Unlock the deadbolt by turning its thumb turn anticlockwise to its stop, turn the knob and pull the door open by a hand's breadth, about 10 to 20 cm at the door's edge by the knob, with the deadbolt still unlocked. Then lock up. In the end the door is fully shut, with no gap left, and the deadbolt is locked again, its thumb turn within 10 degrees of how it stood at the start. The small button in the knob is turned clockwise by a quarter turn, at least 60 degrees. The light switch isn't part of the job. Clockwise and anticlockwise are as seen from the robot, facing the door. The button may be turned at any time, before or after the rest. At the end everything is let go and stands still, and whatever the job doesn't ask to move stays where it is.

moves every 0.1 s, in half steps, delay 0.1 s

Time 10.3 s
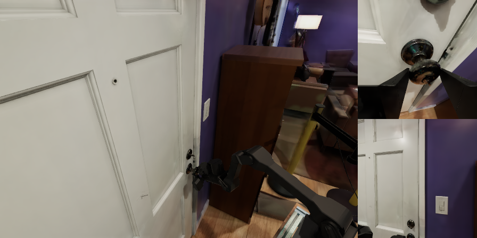C531 R521698433440540570562468571048

R504502501536500449500
R504502499524500465500
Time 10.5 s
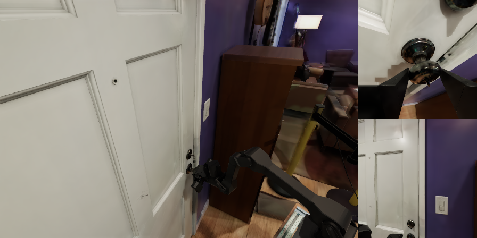C531 R521698434447540575554448566048

R508502498515502476500
R518502490503504495500
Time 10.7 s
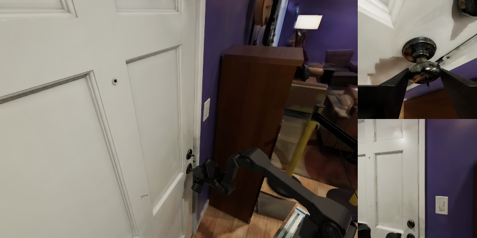C531 R521698434451540577550440562048

R528502483496504506500
R543504471485506524500
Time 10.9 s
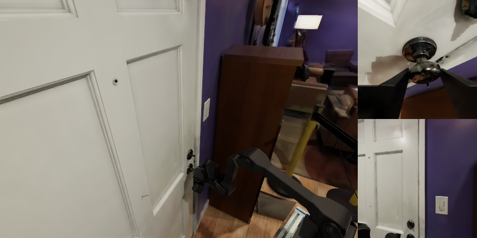C531 R523698432451540577551441563048

R552502464476508537500
R559502456465510549500
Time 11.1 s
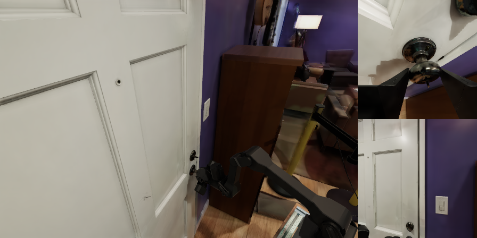C531 R528698429448540576559453565048

R562502453460510553500
R560502451458510553500
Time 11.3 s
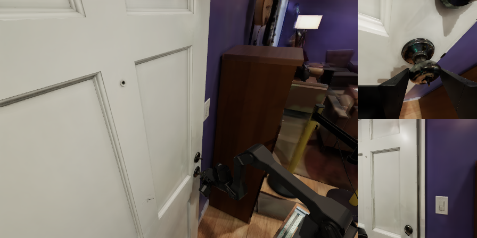C531 R535698424444540572569474568048

R557500454460510551500
R546500460462508544500
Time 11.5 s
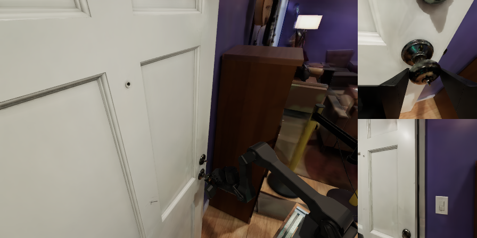C531 R540698419440540569574496567048

R536498467466508538500
R523496480477506526500
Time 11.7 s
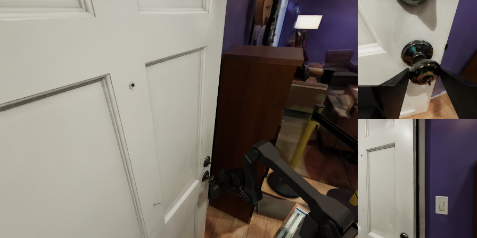C531 R544698416436540566575514564048

R517498486487504517500
R505498496494500508500
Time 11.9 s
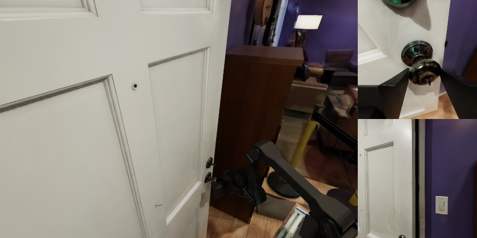C531 R546698414435540565575523562048

hold
hold
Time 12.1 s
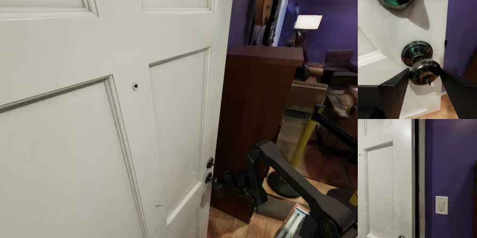C531 R546698414435540564575525561048

hold
R501496502
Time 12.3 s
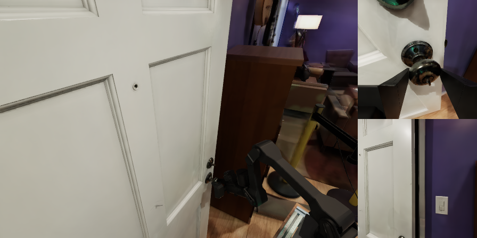C531 R546698414435540564575524561048

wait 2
R492498507500498500509
R482498516
R462498531501494502500
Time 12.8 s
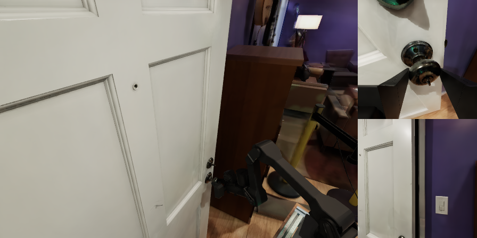C531 R545698415434540563575525562049

R446498542501492502500
R434496551500490500500
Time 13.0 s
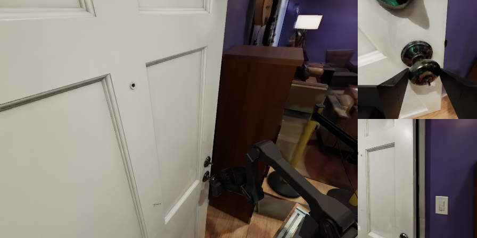C531 R540698419432540562573525564049

R432500551500488500500
R436500548500488500500
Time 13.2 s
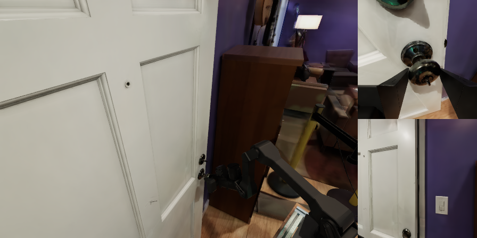C531 R533698424430540559570525567049

R439500545500490500500
R452500532500492500500
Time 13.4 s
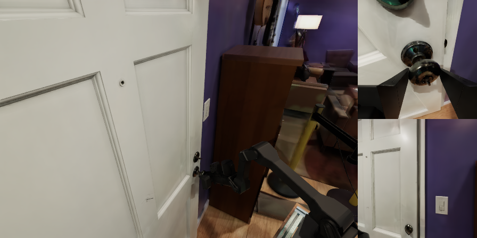C531 R527698429428540556568525570049

R461500523
R475502514500498500500
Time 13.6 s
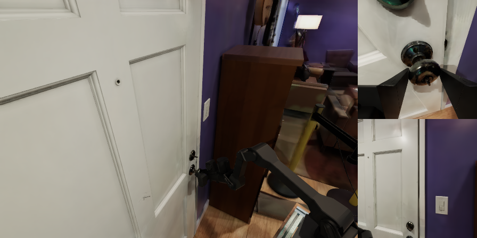C531 R523698431426540555566524571049

R482502510500498500500
R487502506
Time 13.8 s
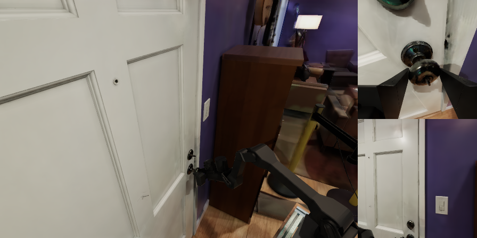C531 R521698433426539554565524572049

R490504503497498499500
R494504500
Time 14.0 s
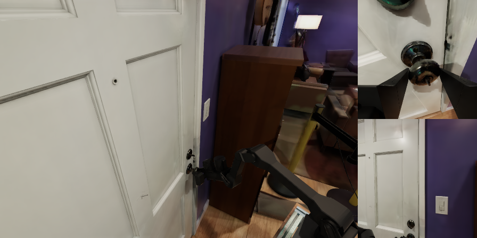C531 R520698433425540554565525572049

hold
R497502499500500500509
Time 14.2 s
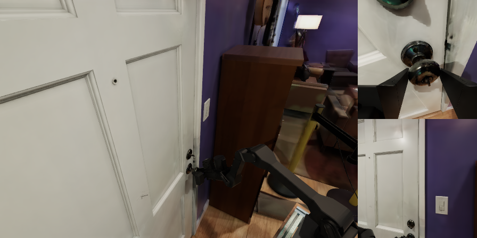C531 R520698433425540553565525572049

hold
R498500501500500500514
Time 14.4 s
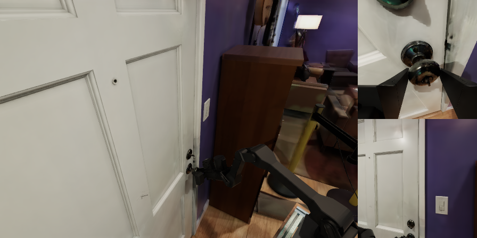C531 R520698433425540553565525572049

R500500500500500500513
R511496490506498500506
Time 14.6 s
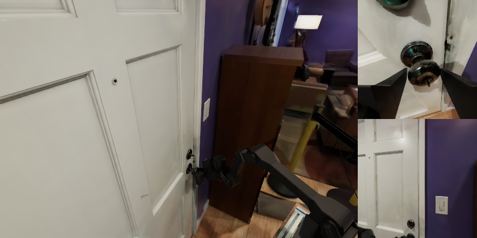C531 R520698433425540553565524572065

R522492483513498500500
R532490477529494499500
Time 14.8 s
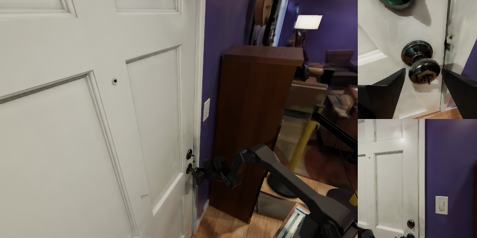C531 R522698432425538555564521574061

R538490475544490500500
R537496478542490499469
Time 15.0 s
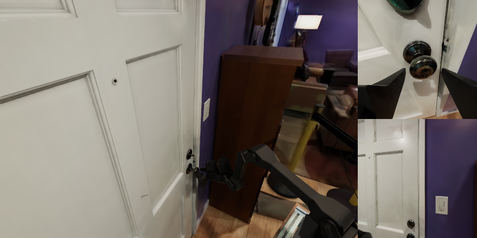C531 R526696430423529557562510578061

R531502479531494498469
R517502488515498500482
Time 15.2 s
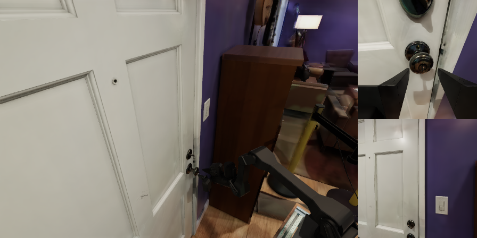C531 R529696428422523558560500580026

R506502494
hold
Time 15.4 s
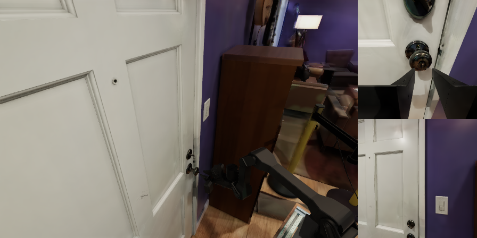C531 R530696427422521559560498580032

hold
hold
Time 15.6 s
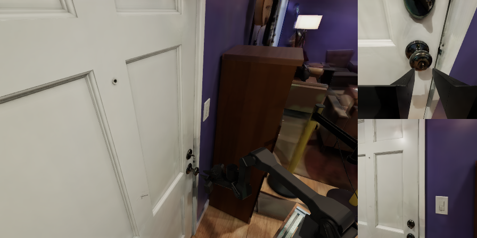C531 R530696427422521559560498580029

hold
R489504506500500500495
R482506514500500500495
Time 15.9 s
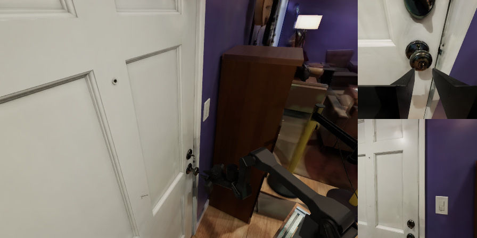C531 R529696428422521558559499580027

R480504517500500500494
R485504511500500500494
